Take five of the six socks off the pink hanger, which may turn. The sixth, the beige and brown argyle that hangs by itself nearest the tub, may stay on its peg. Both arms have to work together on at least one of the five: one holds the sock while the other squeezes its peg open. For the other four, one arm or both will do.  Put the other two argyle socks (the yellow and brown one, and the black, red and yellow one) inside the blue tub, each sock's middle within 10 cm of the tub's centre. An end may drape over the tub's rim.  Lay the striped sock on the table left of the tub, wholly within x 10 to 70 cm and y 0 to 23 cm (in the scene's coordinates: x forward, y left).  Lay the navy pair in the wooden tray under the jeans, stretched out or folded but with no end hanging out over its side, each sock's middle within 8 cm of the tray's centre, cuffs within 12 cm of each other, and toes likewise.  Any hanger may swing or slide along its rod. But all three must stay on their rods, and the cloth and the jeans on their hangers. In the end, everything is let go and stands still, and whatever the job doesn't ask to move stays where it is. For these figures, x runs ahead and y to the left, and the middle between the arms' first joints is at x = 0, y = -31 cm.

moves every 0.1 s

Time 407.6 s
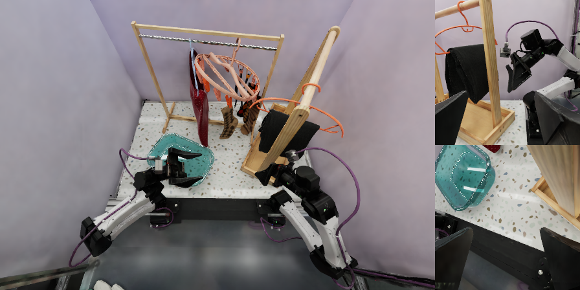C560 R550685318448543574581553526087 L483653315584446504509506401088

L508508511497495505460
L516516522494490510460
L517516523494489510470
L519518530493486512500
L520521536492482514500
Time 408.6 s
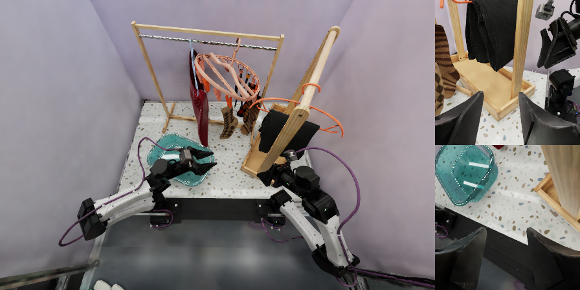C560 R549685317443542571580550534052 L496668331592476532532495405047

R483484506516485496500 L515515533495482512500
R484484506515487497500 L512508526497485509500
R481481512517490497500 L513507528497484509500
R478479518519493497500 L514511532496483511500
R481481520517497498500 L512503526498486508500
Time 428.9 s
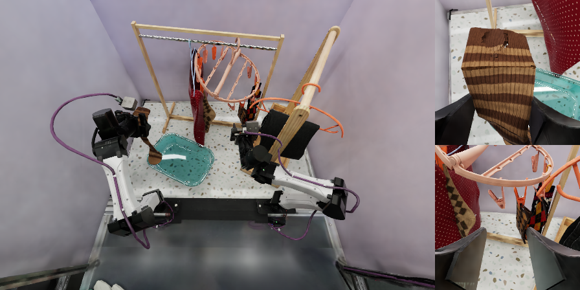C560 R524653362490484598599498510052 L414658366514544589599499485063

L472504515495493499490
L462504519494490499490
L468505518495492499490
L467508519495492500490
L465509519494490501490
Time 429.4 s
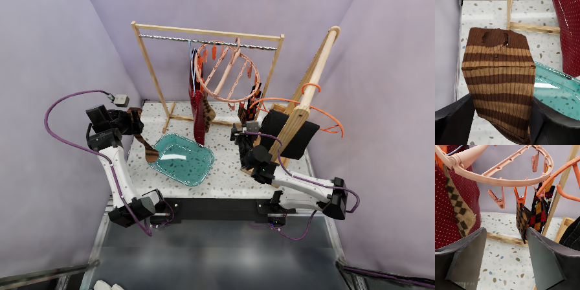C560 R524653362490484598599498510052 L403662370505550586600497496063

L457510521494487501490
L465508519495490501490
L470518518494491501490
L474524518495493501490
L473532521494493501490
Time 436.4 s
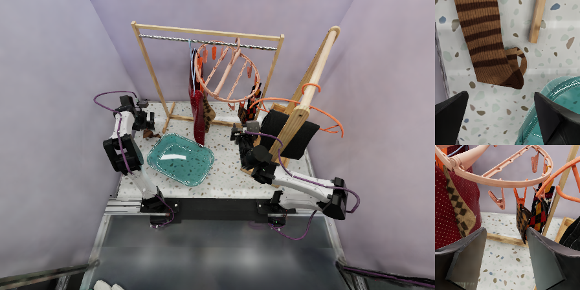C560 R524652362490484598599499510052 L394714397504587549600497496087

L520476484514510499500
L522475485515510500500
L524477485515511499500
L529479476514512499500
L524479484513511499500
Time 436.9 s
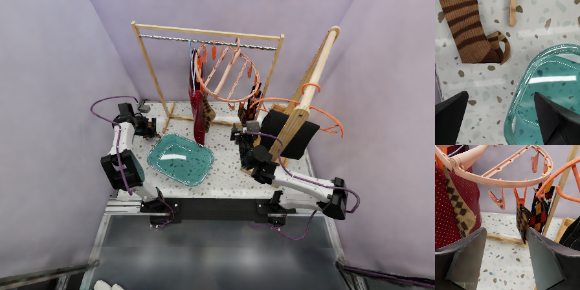C560 R524652362490484598599499510052 L400709387509582557599497489087

L528479487514512499500
L534482488513513498500
L542486481512515497500
L535486486511513497500
L535485488512513497500
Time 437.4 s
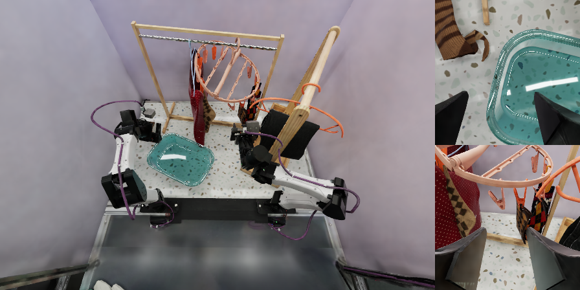C560 R524652362490484598599499510052 L411702378518574565597497476087

L538487489511513496500
L545490485511515496500
L538489489510513496500
L537488489510513496500
L538489488510513495500
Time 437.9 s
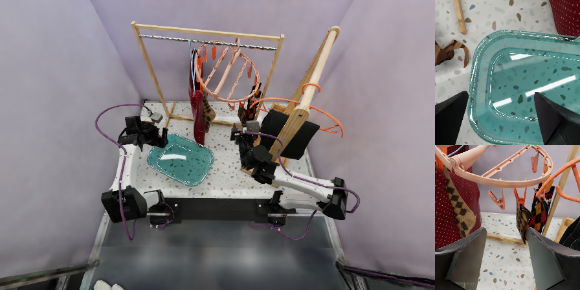C560 R524652362490484598599499510052 L422698373528568568594497465087

L545491484510514495500
L537491487509511495500
L537488488509511495500
L538489488509511494500
L545491484509513494500
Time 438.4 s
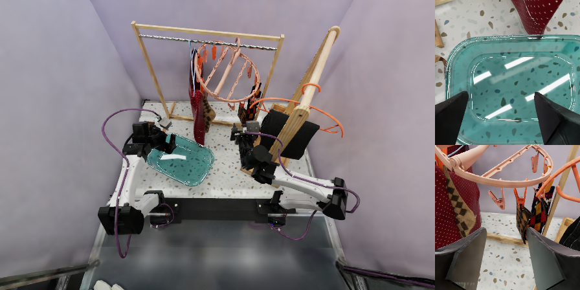C560 R524652362490484598599499510052 L436696366539562568588498452087

L536492487508510494500
L536491491508509494500
L538492495508508494500
L547494494509510494500
L536494497508507494500
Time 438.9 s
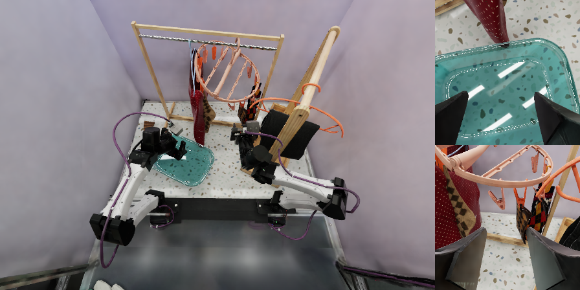C560 R524652362490484598599499510052 L452694359553555565578497438087

L534493503509504493500
L536493508509503493500
L545495509510504492500
L538495508508504493500
L536495512508502492500
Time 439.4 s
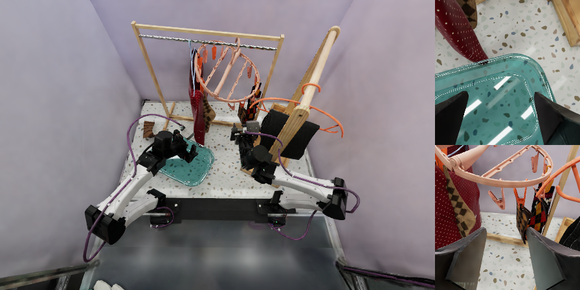C560 R524652362490484598599499510052 L467694357563547562571497430087

L538494513509502492500
L548494512510504491500
L539495510509503492500
L538492512510502491500
L539490513510502490500
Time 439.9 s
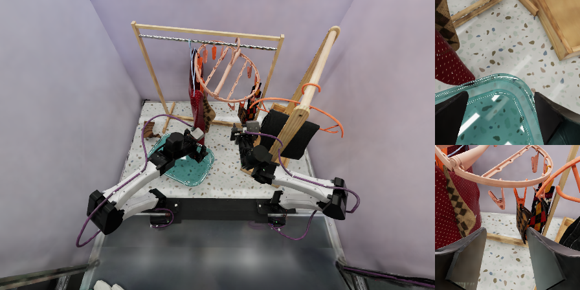C560 R524652362490484598599499510052 L481695359568540561567498426087

L548491512511505489500
L539493510509504490500
L537492516511502488500
L538490522513500485500
L544491526515501484500
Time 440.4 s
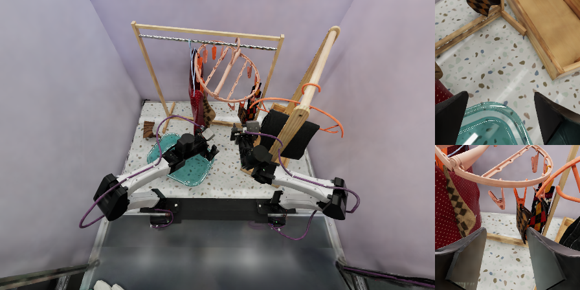C560 R524652362490484598599499510052 L496697363574531559563498422087

L535491519513501486500
L530486524515499483500
L529480530517497480500
L529483533517497480500
L529488535517497480500
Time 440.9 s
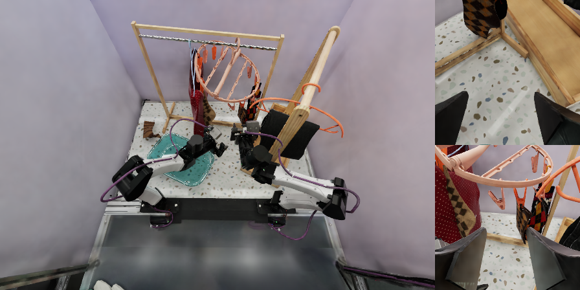C560 R524652362490484598599499510052 L506701372576517562563499423087

L529480536519497478500
L528472536521497477500
L524465536520497478500
L518458531519498479500
L513458526517498481500
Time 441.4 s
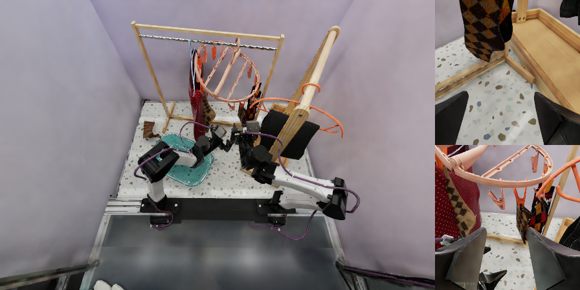C560 R524652362490484598599499510052 L516705383576499565565499424087

L509464521514499484500
L506472518511499488500
L504478514509500490500
L503480512508500491500
L503482511507500492500
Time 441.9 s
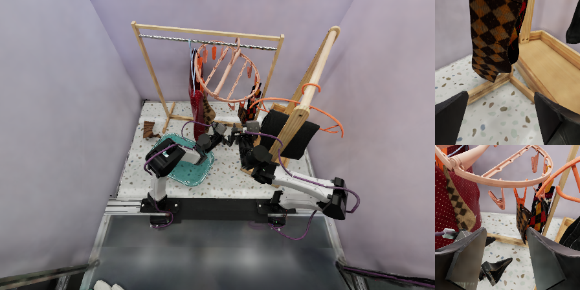C560 R524652362490484598599499510052 L519700390574485566566500425087

L504484510507500492500
L504485509506501493500
L503486507506501493500
L501486505505501494500
L500486502505501495500
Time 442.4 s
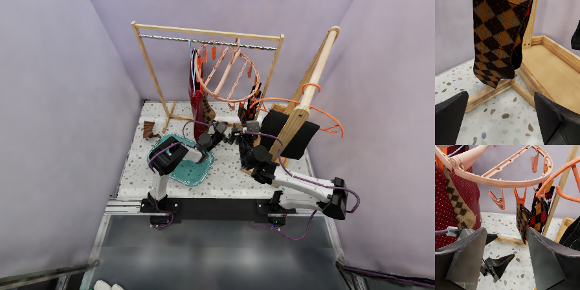C560 R524652362490484598599499510052 L521700393573482566567499425087

L500486501505501495500
L500486501504501495500
L500487501504501495500
L500489501504501496500
L500492500503500497500
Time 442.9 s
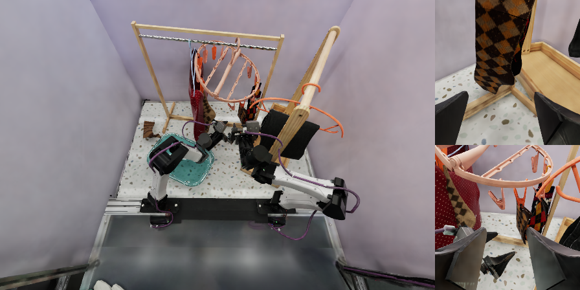C560 R524652362490484598599499510052 L521697393573477565566499425087

L500496500
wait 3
L500502500
L500502500
L500502500
L500502500
L500502500
L500502500
L501502500
L505499510500508499500
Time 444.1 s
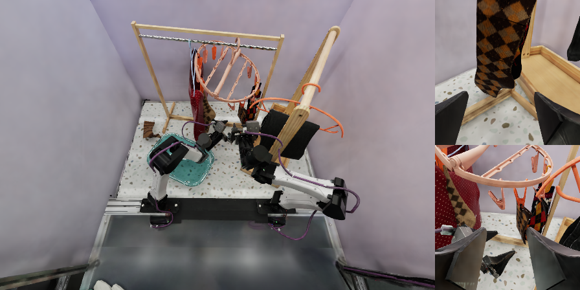C560 R524652362490484598599499510052 L521696393573475564566499425087

L510497520502516497500
L513495529503522495500
L513496529503526495500
L523495520502524496500
L533492512502521497500
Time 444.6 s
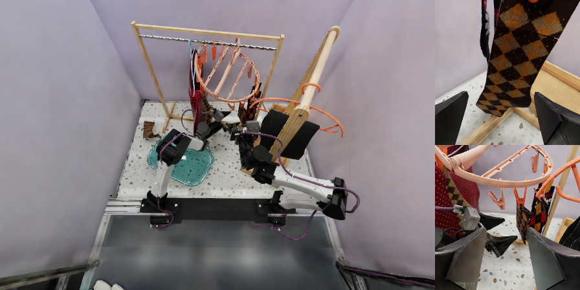C560 R524652362490484598599499510052 L525694408581467548550498414087

L540492508501514498500
L543498507499510500500
L532505502497506502500
L521510498496504503500
L509512496496502503460
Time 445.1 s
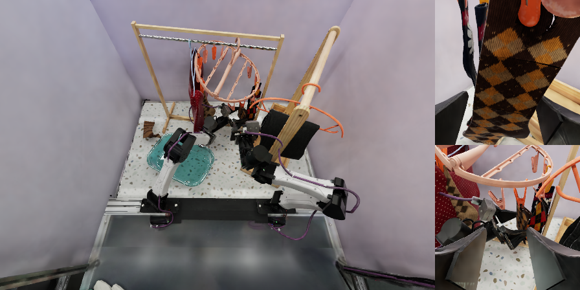C560 R524652362490484598599499510052 L536691411585464539541500409081

L504508498497501502460
L504506498498501502460
L504507498498501502460
L503506497498501502460
L503504497498501501460
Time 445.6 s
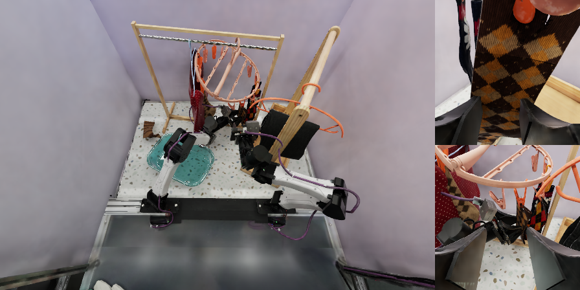C560 R524652362490484598599499510052 L536692411585465539541499409043

L503503497499501501460
L502502497499501501460
L501491498
L499480499
L496470499500502500490
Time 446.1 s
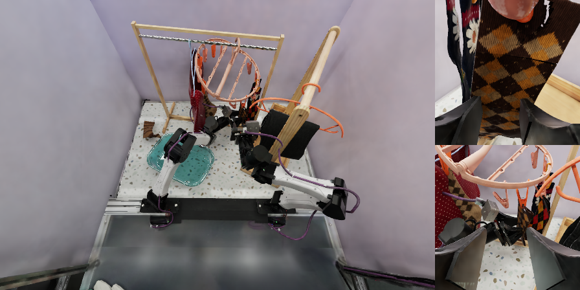C560 R524652362490484598599499510052 L537694411586468540541497409043

L493459497501504499490
R496506514500504500500 L486456491503509498490
R493512527500509501500 L479457486505513496490
R491513530500509501500 L478460486505513495490
R491514535499511501500 L475470483505512495490
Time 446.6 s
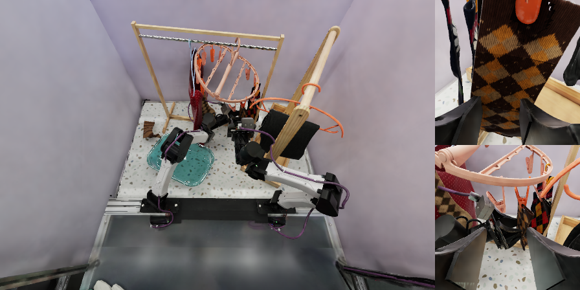C560 R521657368496485599600497503052 L536690407591471529528494404043

R493513532500510501500 L477478479505511496490
R497502530502510505500 L479480475505510496490
R500498520502508505500 L484476480506507496490
R499500517501506503500 L486477487507504495490
R500500515501506503500 L488480493507501495490
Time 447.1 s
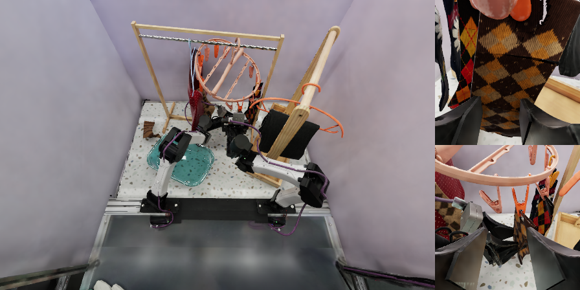C560 R519661378506486599600498494052 L533692401594471519518493402043

R499501516501506503500 L487483497507499495490
R499505515501506501500 L488487499506499496490
R500504512500505501500 L488490501505498497490
R501501511501504501500 L489492502504498497490
R501500511501504501500 L488495503504498497490
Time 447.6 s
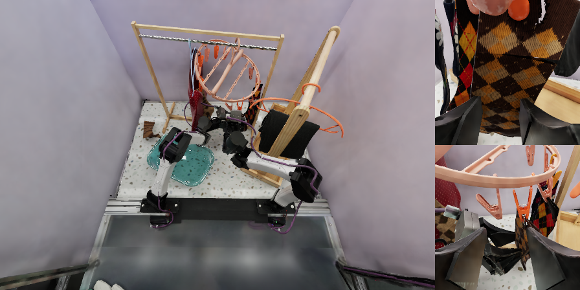C560 R518663382511486598599499489052 L533691399593468517516495401043

R501501511501504501500 L489498503503498497490
R500503511500504500500 L489500503503498498490
R501502507500503499500 L489500504502497498490
R502500505 L489501505502497498490
R502499503 L490501506501497499490
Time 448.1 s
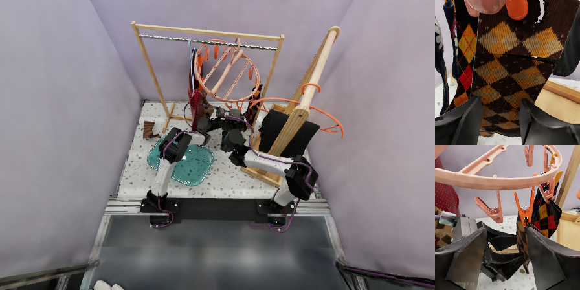C560 R517663385514486598599500486052 L532691399593467516516497401043

R502499503 L490501506501497499490
R502499503 L490501506501497499490
R502500503 L490501506501497499490
R501500502 L491501506
L494500504
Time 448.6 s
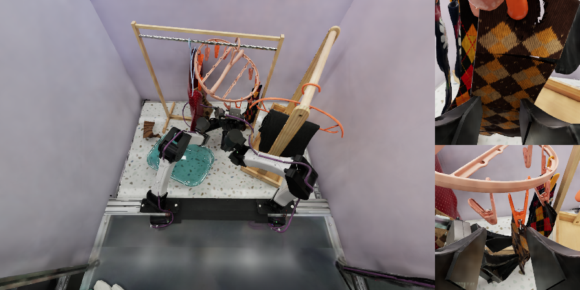C560 R518663385515485598599500485052 L530692400593467517517497402043

L498499502
hold
hold
hold
hold
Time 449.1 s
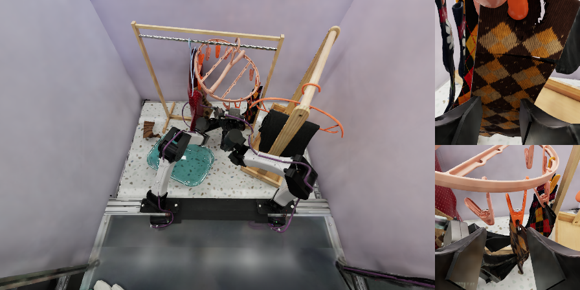C560 R518663385515485598599499485052 L530691400592466517518498402043

R508501509499497499500
R515502518499495497500
R514502517499495497500
R509500517499494499500
R501499514499492500500
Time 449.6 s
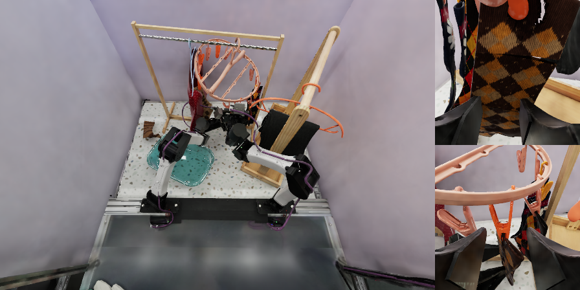C560 R524664392515486598599496484052 L530691400592466518518497402043

R498499515499493500500
R499497512500494501500
R497497511500495501500
R494501509499495501500
R494502510499496501500
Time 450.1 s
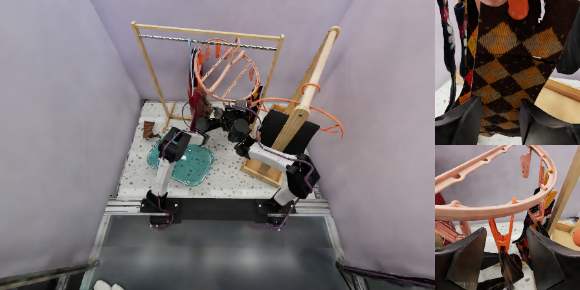C560 R525662396512485598599495487052 L530691400592466518518497402043

R495503511499497501500
R495504511498497501500
R496504510498497501500
R496503509499497501500
R496503505499497501460
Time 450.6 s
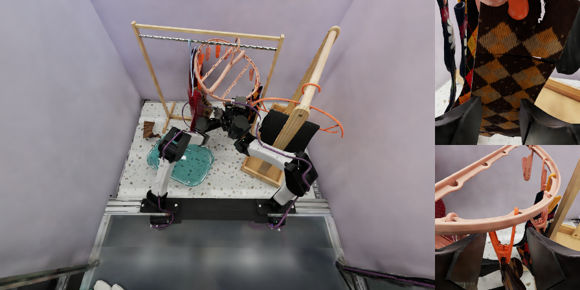C560 R525662400512486598599495487046 L530691400592466518518497402043

R495504503499497501460
R495503501499497501460
R493505500498496499480
R492506500498496498483
R492507500498496498484
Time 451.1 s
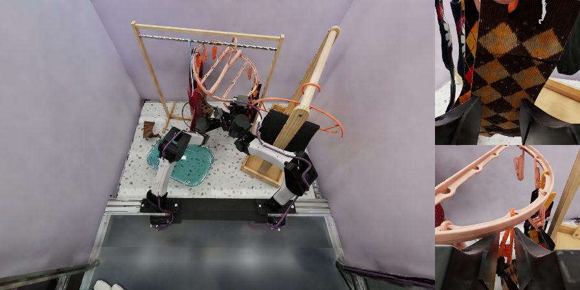C560 R526661401514485598599498486017 L530691401592466519519497402043

R492507500498496498484
R492506500498496498490
R493506500498496498490
R494506499498497497490
R495506499498497497490
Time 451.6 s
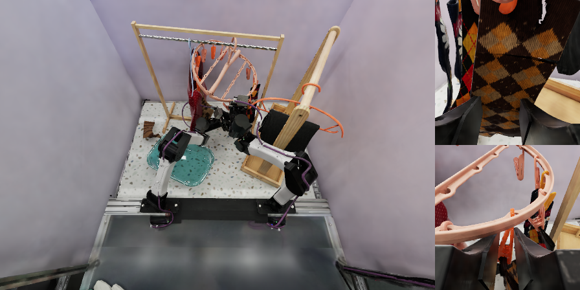C560 R525661401512485598599500487017 L530691401592466519519497402043

R496506499498498496490
R497505499498498497490
R498505499498499497490
R498505499498499497490
R499505499498500497490
R499504499499500497490
R499504499
R499504499
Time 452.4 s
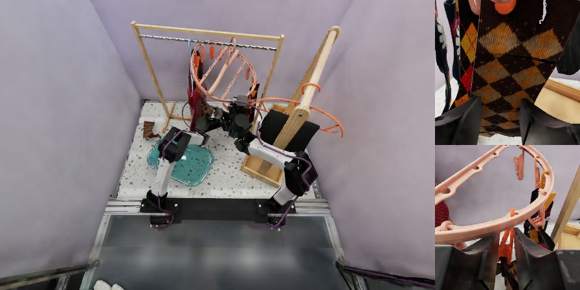C560 R525661401511485598599499489017 L530691401592466519519497402043

R499504499
R499504499
R499504499
R499504500
R500504500
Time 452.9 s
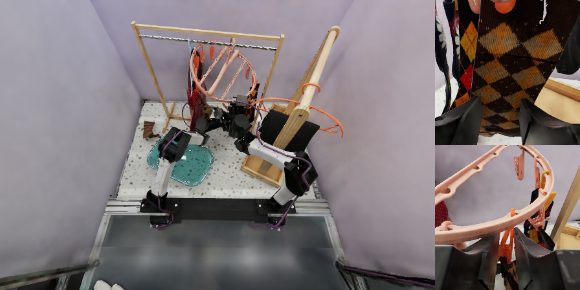C560 R525661401511485598599498489017 L530691400592466518518497402043

R500504500
R500504500
R499504500
R499504500
R499504500
R499504500 L496509497499500504490
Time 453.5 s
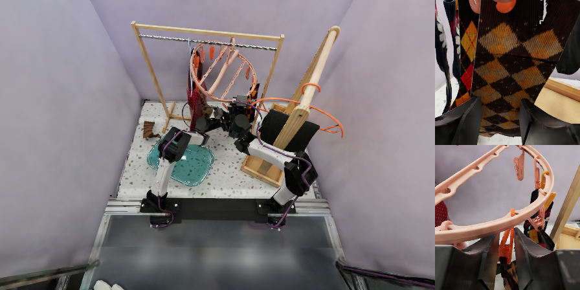C560 R525661401511485598599498489017 L530691400592466518518497402043

R499504500 L493520493498500509490
R499504500 L485519481502497512490
R500504500 L477510469506493515490
R500504500498500500535 L472487463514490512490
R500504500498500500535 L472467463521489510490
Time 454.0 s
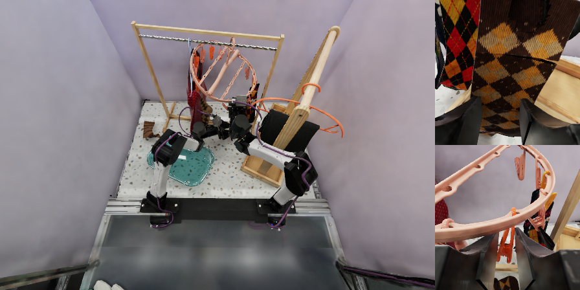C560 R523664400508488599599493491034 L523700391596481522523501403043

R501503500499500501532 L477467474520489506490
R510481503506504509500 L478472477516488507490
R516469504509506513500 L479471479514488508490
R515469503509506513500 L478467480513489507490
R512471492509505512500 L478456486512489506490
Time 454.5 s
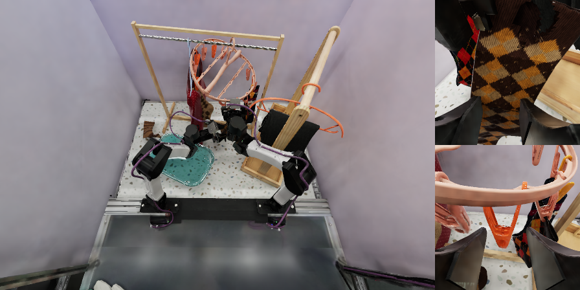C560 R521670400504493600599486495051 L515692383595487530531517407043

R508475479508504511500 L478452493509489505490
R502479468507503509500 L477459496504488507490
R501488470505501507500 L482473498501491507490
R499493469504500505500 L481474500500490507490
R498498467503499503500 L480469503500489507490
